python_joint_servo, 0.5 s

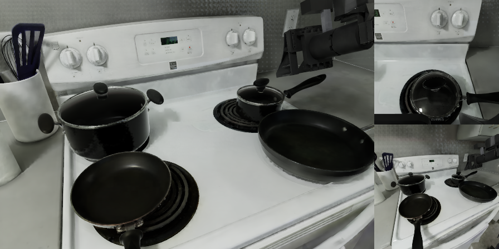R joints 1 104 81 -3 0 0, 534 12 188, 90 2 -44, 2 -100 -1, 73. Camera 76 494 416, 78 -31 -54, -38 -92 -2
arm.servo_j([0.023, 1.824, 1.421, -0.056, 0.001, 0.005])
arm.gripper.move(0.073)

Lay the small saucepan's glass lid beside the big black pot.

arm.servo_j([0.034, 1.994, 1.533, 0.002, 0.006, 0.000])
